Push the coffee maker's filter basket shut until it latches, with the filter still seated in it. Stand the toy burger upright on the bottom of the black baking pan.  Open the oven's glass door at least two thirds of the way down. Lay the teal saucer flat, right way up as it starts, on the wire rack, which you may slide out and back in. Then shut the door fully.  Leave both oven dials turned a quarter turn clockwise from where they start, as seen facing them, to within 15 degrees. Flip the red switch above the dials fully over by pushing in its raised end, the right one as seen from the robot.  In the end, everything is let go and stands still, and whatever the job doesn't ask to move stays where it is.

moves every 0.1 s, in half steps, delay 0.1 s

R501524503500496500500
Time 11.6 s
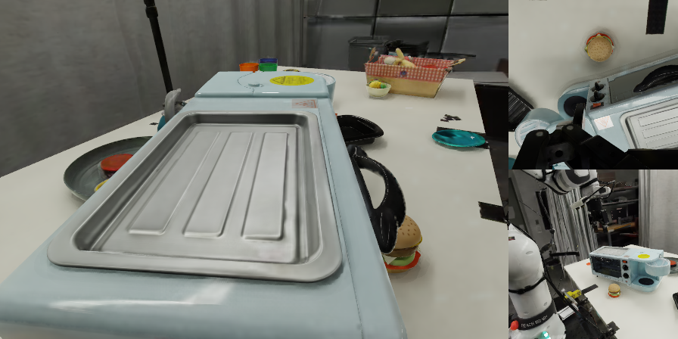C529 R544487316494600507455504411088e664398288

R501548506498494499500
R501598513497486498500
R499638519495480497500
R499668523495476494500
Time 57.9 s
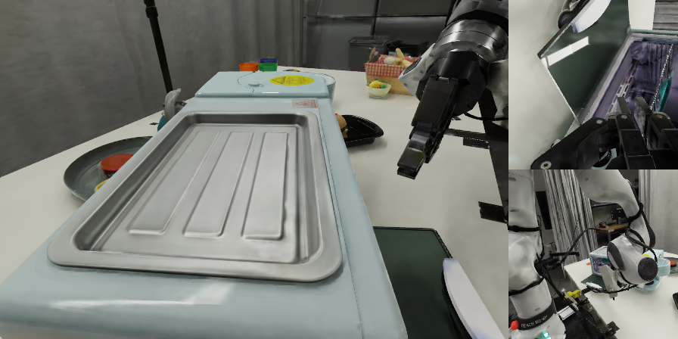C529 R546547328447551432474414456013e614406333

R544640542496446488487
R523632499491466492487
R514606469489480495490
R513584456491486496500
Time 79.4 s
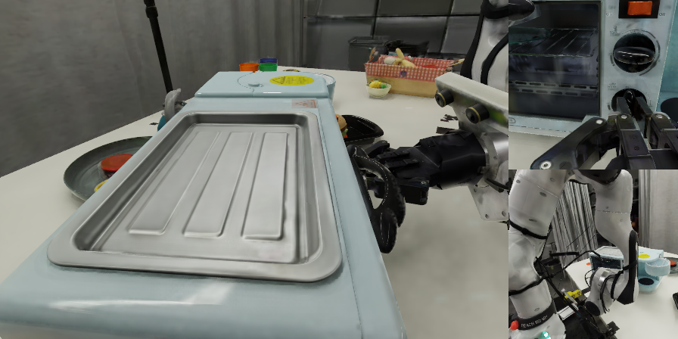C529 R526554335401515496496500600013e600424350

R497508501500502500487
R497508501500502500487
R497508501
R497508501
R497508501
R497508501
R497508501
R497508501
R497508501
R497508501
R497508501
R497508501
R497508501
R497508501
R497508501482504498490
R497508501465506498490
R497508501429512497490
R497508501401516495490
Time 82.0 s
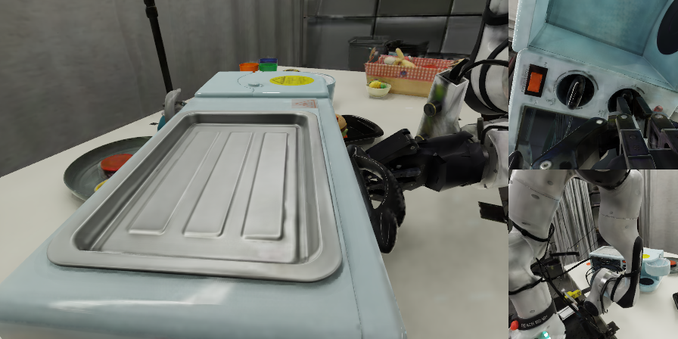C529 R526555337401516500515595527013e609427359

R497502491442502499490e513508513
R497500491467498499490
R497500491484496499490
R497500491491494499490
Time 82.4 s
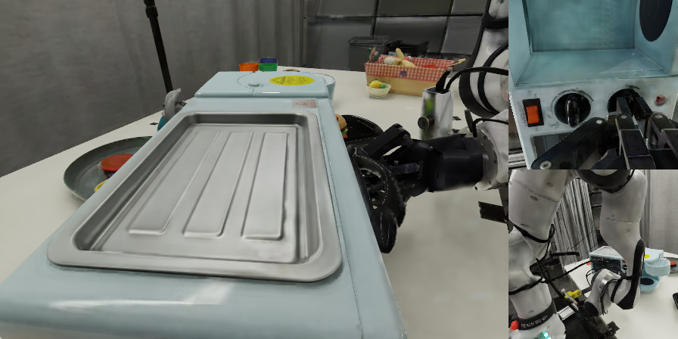C529 R526555337401516500516599498013e611428361

R497500491494494501517
R497498491496494499517
R497498491497494501517
R499496497499496502509
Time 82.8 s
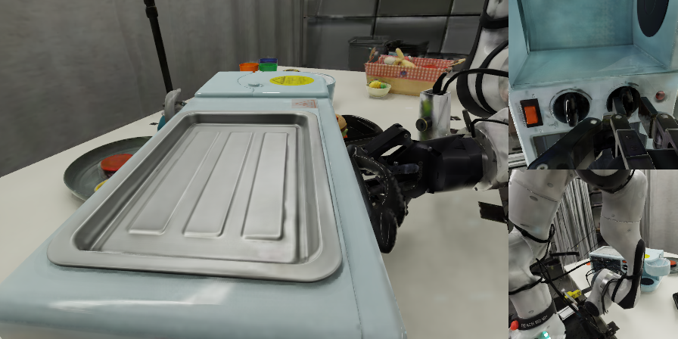C529 R525555335401516497516599495030e611428361

R504498505
R507500507
R505500506
R505500503
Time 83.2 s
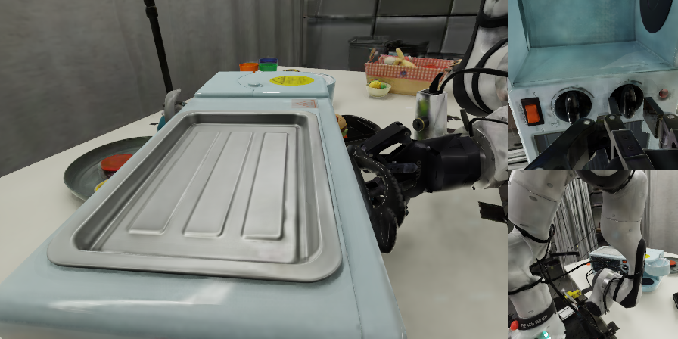C529 R525555335401516496516599495030e611429362

hold
hold
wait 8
R518494498
R537492499
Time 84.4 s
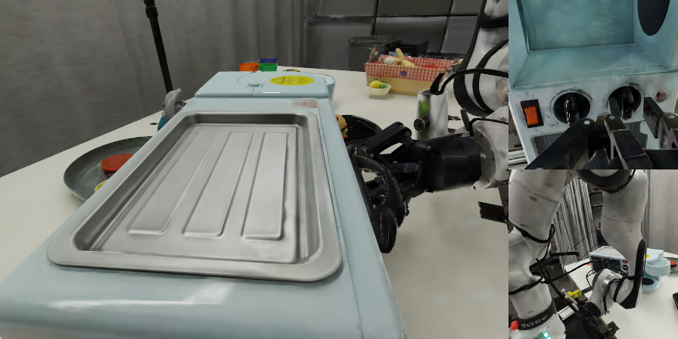C529 R526555336401516496516599495030e612429362

R550484512514492500500
R556476528529484500500
R555460555557468502500
R553448575577454504500
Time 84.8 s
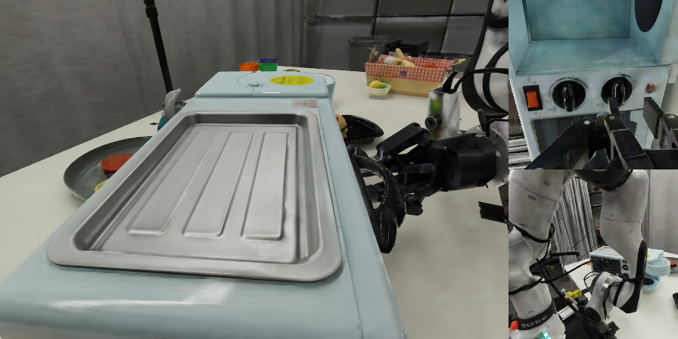C529 R532555336402516491515599503030e614427361

R548444589593446503500
R543448597599442500500
R533452600601438501500
R528456601603436502500
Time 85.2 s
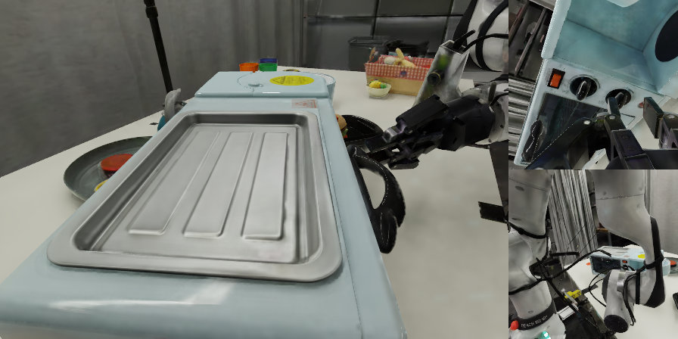C529 R540548347406519473504588547030e619418355

R517460616597434511500
R510464630592430517500
R499472643589426522470
R492478652587424526470
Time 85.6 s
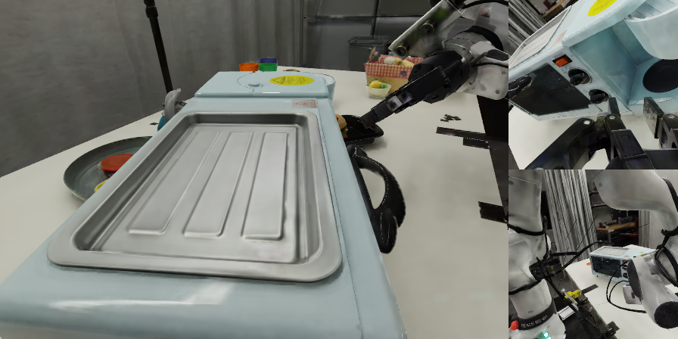C529 R545541363417531453476556579029e623412349

R478482649580424528473
R465486643575424529482
R444496621555438523492
R425504602536452518500
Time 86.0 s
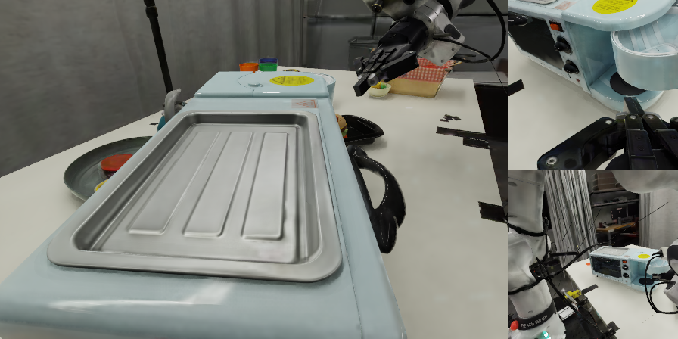C529 R544536383434545440440517578000e622414352

R410510574523464513500
R404514555516468511500
R420512513509480508500
R440508478504490508500
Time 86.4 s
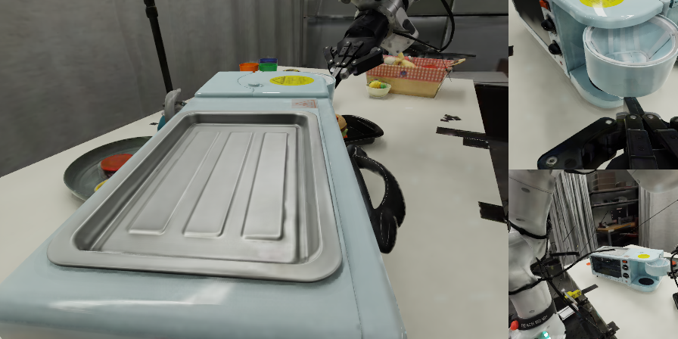C529 R533537392445551434424502565000e616421357

R460502448501498506500
R473498438501504506500
R475494430502510504500
R474488424504512505500
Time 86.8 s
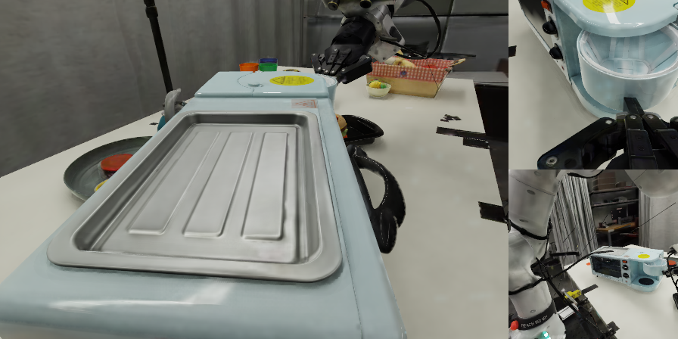C529 R530538385447550432422503563000e613422357

R475484430505514503500
R475484437505514503500
R476484450505514503500
R477486460505514503500
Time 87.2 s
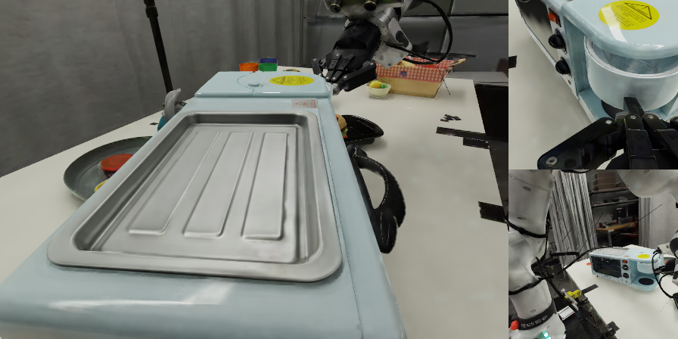C529 R528539374445549433423502564000e613418353

R476486471505512503500
R475488480505510503500
R473488486505508503500
R471488490505508503500
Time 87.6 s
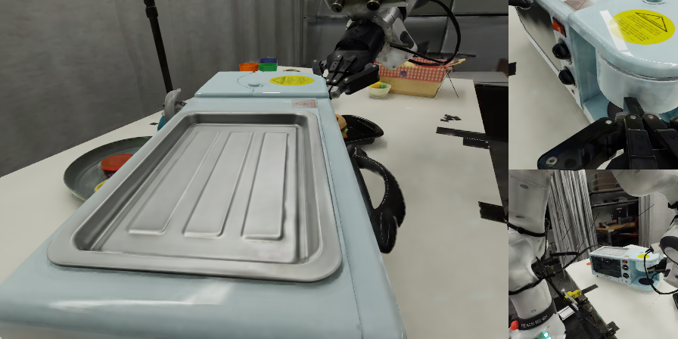C529 R526538369444549434424502566000e613416350

R475488495503508502500
R477488499503510502500
R479488503503510502500
R479490505503510502500
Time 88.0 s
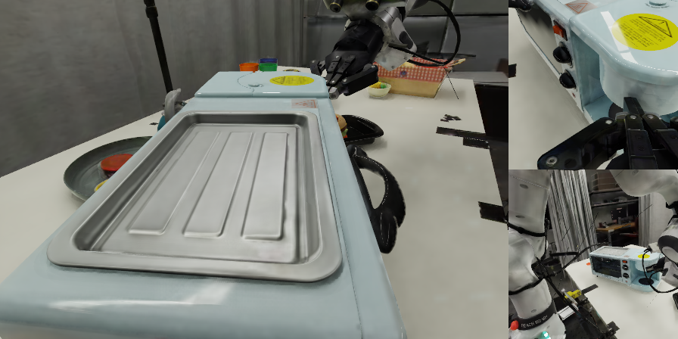C529 R525538367444549433424502565000e613415349

R481490504503510502500
R481490504503508502500
R484490501503506502500
R486490500
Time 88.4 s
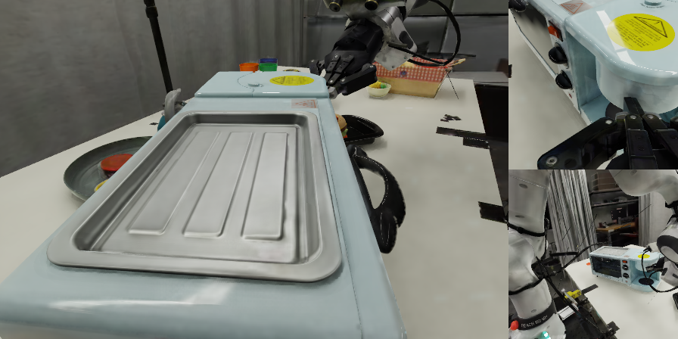C529 R525538368442550435426501567000e613415349

R486490500
R487492498
R488492497
R488492497
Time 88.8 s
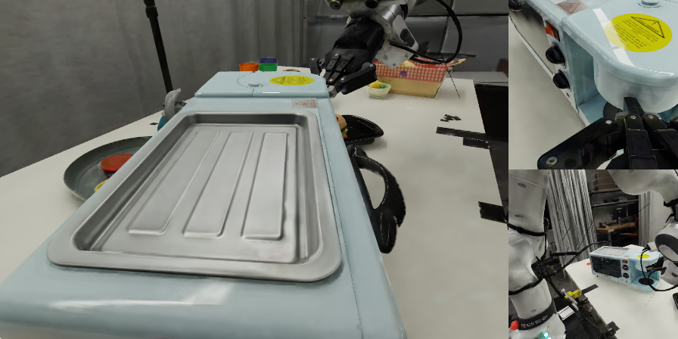C529 R525538368442551437427501568000e614414348

R488492497
R497484508
R506476516
R517468529
R530462538
R547450549
R559442555
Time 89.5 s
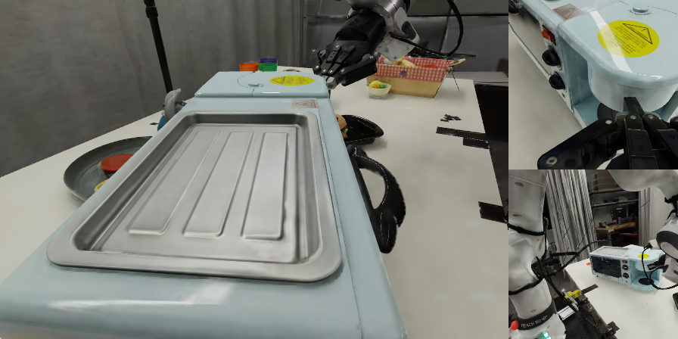C529 R525534372440551439428498569000e615412347

R561446552496496499540
R556452546495494497540
R541468528495494494540
R530484513495494494540
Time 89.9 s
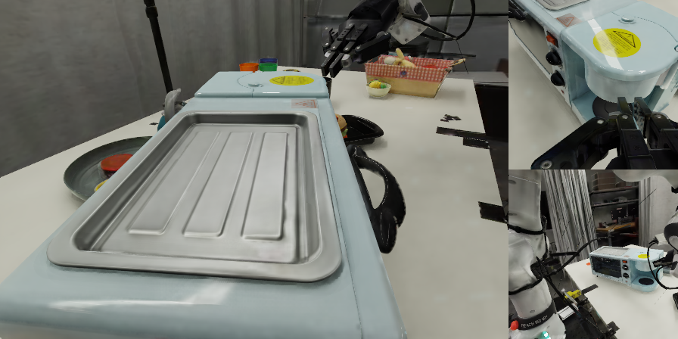C529 R531526379438550440429496570016e619410346

R521496505495492494540
R521500502495492494540
R521502502493492495540
R519502504493494495540
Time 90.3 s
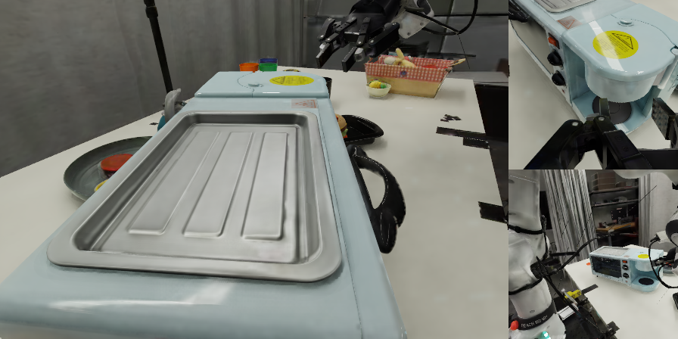C529 R532525379438550440429497570051e620409345

R515502506495496497533
R509502508497496498525
R503504507497498498516
R497506505498498499508
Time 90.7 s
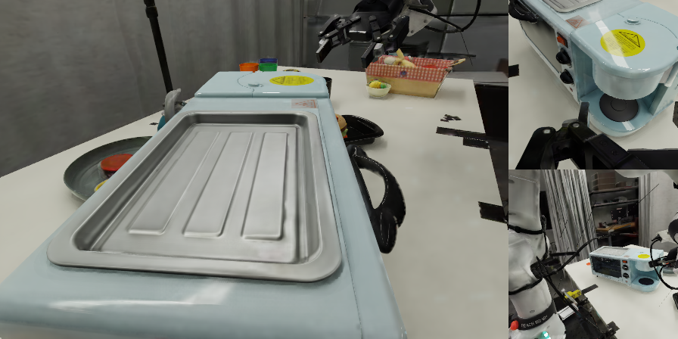C529 R534524379441550437427499569085e620409345

R496506502
R497504501
hold
hold
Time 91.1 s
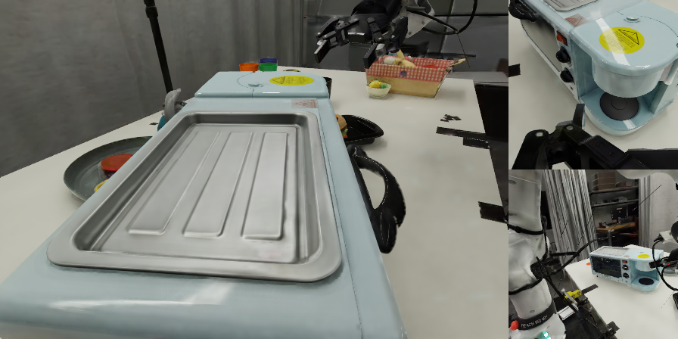C529 R534525380441550436427501568089e620410347

hold
hold
hold
hold
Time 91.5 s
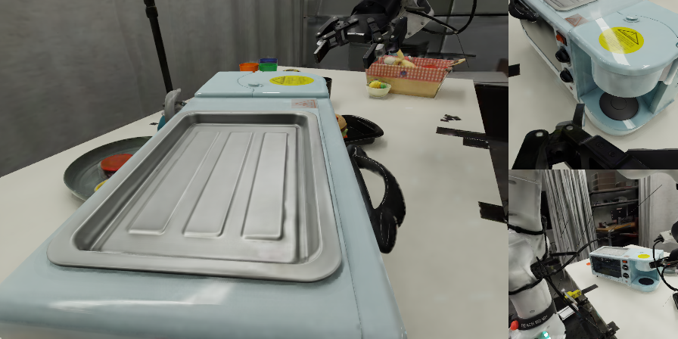C529 R534525380441550437427500568089e620411347

hold
hold
hold
hold
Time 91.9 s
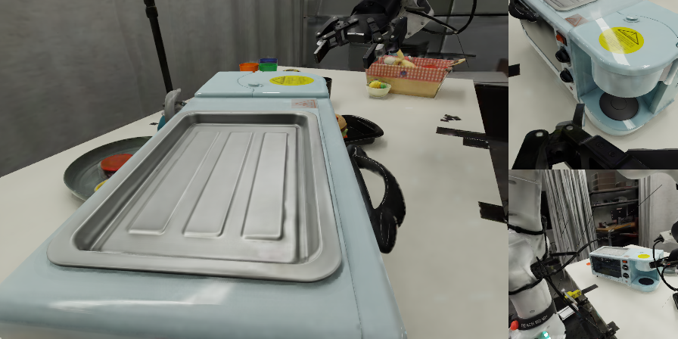C529 R534525380441550436427500568089e620411347

hold
hold
hold
hold
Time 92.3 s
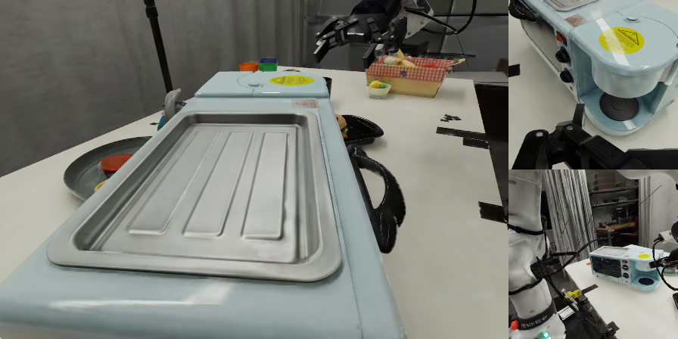C529 R534525380441550436427500568089e620410347

done
